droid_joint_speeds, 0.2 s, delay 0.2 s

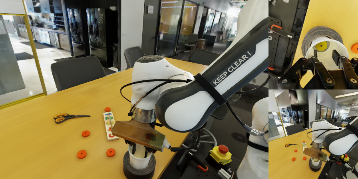R joints 22 -19 5 -162 0 143 95, 326 162 85, 1 0 -100, 93 36 1, 42. Camera 112 459 516, 59 -68 -44, -74 -67 5

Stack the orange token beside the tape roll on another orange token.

[0.03, 0.18, -0.12, 0.57, -0.05, -0.39, -0.61, 0.52]
